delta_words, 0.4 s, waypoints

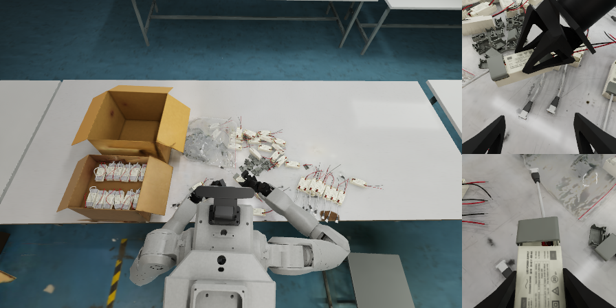R 93 1329 563, -58 62 53, 68 1 73, 40. L -4 1277 488, 75 53 39, 45 2 -90, 62. Camera 1428, 2 87 50, 100 -2 0

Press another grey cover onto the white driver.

R left 52 up 5 away 31 ccw 17 close 40 L left 39 up 8 near 41 ccw 5 tipright 2 open 10
